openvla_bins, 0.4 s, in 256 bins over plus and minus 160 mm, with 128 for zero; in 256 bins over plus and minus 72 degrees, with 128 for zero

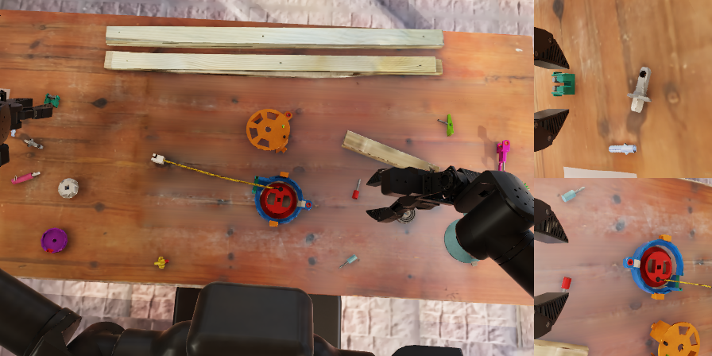R 244 46 1012, -42 18 89, 7 -97 22, 59. L -597 -189 1149, 11 -29 95, -97 -22 5, 49. Camera 1122, 0 -23 -97

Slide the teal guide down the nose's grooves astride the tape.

128 128 128 128 128 128 143 135 121 148 143 131 128 119
